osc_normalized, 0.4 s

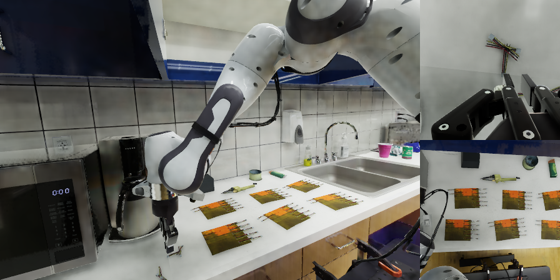R 439 432 45, 2 1 -100, -100 -9 -2, 17. Camera -46 487 424, 91 -39 -13, -40 -91 -5

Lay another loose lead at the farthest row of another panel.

[0.001, 0.021, 0.000, 0.000, -0.002, 0.025, 0.62]
